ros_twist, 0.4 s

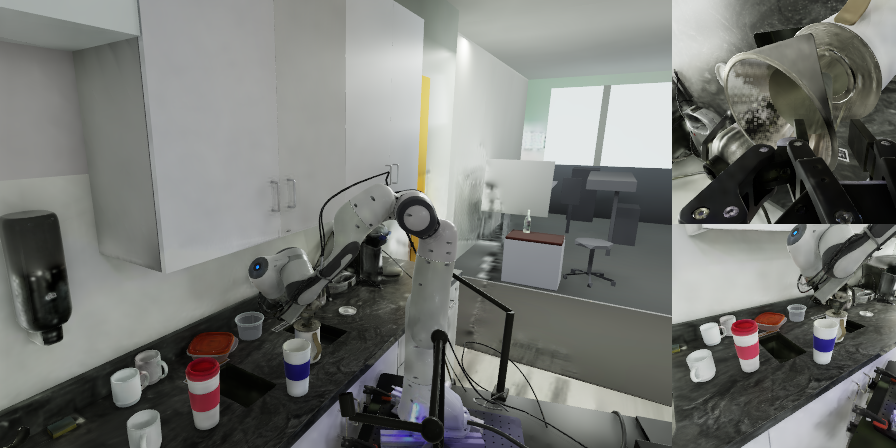R 452 -72 197, -3 -70 -71, 45 63 -64, 36. Camera -98 1135 817, 31 -92 -22, -95 -32 0

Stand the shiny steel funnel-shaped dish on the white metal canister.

twist: {linear: {x: -0.011, y: 0.106, z: 0.109}, angular: {x: 0.00, y: 0.00, z: 0.00}}
gripper: {position: 0.037}
